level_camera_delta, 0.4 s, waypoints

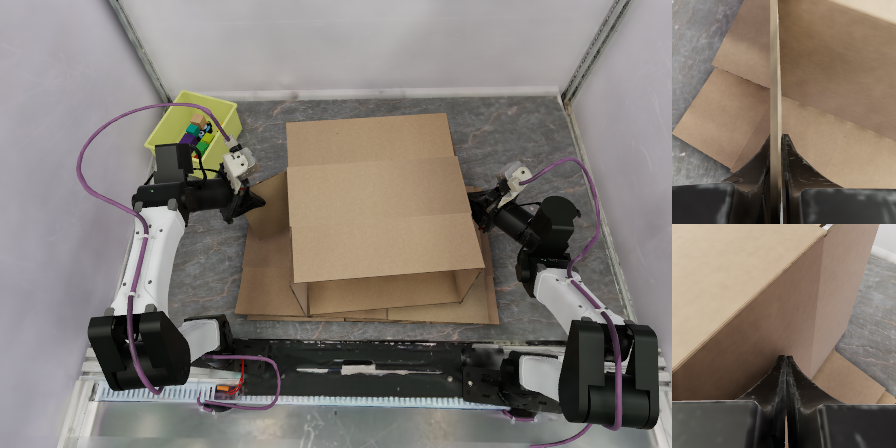R 229 792 481, -66 7 74, 75 1 66, 0. L -189 773 471, 77 49 40, 45 1 -89, 2. Camera 977, -4 88 47, 100 4 0

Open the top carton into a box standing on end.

R476468482499487502500 L511467492509506496498
